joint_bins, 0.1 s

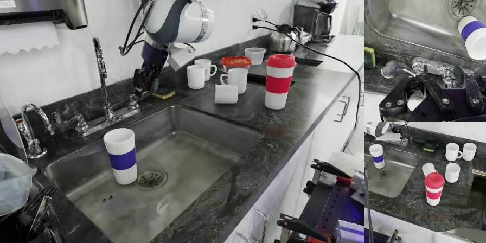R joints 17 22 -9 -115 18 160 -24, 699 102 112, 40 11 -91, -29 96 -1, 51. Camera 113 582 384, 59 -66 -46, -76 -65 -4

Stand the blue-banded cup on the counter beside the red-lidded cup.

130 130 128 129 128 128 132 152
